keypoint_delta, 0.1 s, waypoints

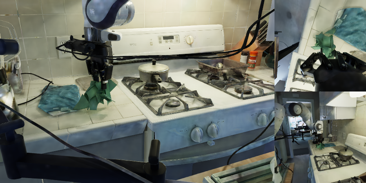R -142 297 806, 0 100 -2, -70 1 71, 45. Camera 395, 0 37 93, 100 0 0

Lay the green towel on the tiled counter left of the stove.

R493504504523500479479499530
